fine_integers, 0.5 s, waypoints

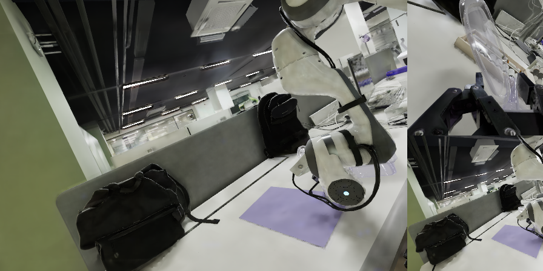R 448 -99 90, 54 -82 -18, -63 -54 56, 41. Camera 53 587 430, 88 -47 -6, -45 -80 -39
44818,-9911,8974,18549,-3603,11030,4106

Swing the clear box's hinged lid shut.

39767,-12815,15402,18270,-11831,13639,4113
